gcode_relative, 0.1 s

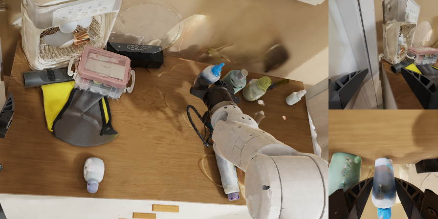R 622 -218 65, 87 1 -49, 1 100 4, 44. L 463 330 99, 93 -21 -29, -23 -97 -3, 90. Camera 131 207 873, 39 -31 -87, 1 -94 34

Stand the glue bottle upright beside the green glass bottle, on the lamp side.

T1 G91 G1 X0.5 Y0.1 Z-2.8 A-0.4 B0.1 C0.3 S0.0
